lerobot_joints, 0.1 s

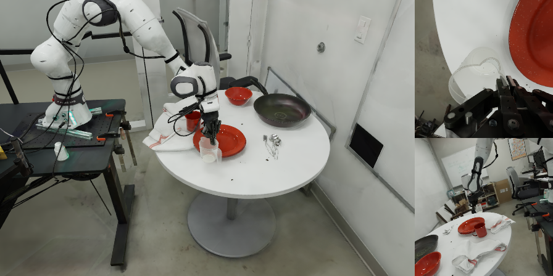R joints -10 41 -10 -104 -11 155 30, 648 -247 124, 11 -22 -97, 62 78 -10, 5. Camera 544 -1257 911, 6 80 -60, 100 -7 0
{"j1.pos": -10.4, "j2.pos": 40.8, "j3.pos": -9.7, "j4.pos": -104.0, "j5.pos": -10.6, "j6.pos": 155.2, "j7.pos": 30.0, "grip.pos": 5}

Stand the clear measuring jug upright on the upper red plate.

{"j1.pos": -9.8, "j2.pos": 39.5, "j3.pos": -10.1, "j4.pos": -105.6, "j5.pos": -11.5, "j6.pos": 155.5, "j7.pos": 30.4, "grip.pos": 0}
